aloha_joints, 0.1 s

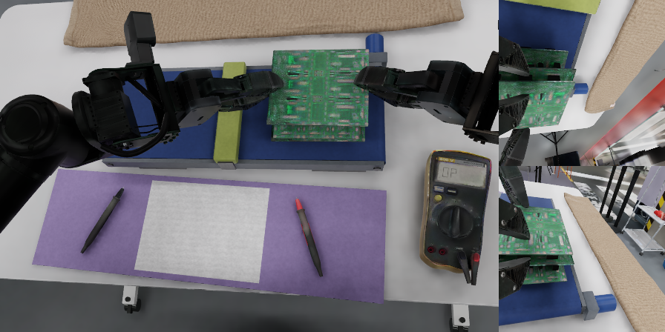R joints -33 -56 30 -76 -110 57 3, 515 -244 135, 44 71 -56, -1 -62 -79, 25. L joints -34 20 -42 -88 109 33 34, 514 -107 131, 42 -72 -55, -1 -61 79, 26. Camera 156 -200 752, 34 18 -92, 7 -98 -17
[-0.594, 0.341, -0.730, -1.530, 1.904, 0.575, 0.591, 0.27, -0.570, -0.977, 0.529, -1.329, -1.928, 1.003, 0.050, 0.26]

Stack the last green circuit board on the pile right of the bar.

[-0.594, 0.372, -0.719, -1.561, 1.937, 0.583, 0.607, 0.27, -0.580, -0.997, 0.522, -1.321, -1.938, 1.029, 0.057, 0.27]
